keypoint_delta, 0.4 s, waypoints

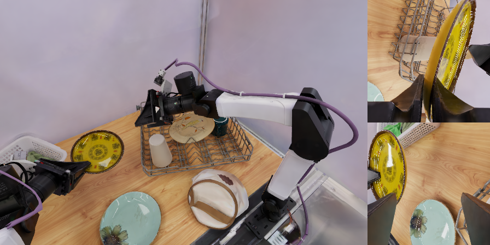R -132 429 461, -94 33 12, 33 70 63, 71. L -295 464 317, 13 34 93, 35 -90 28, 9. Camera 684, 0 68 73, 100 0 0

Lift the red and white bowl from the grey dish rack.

R486510535506553507531513539 L486514441493521495501506497
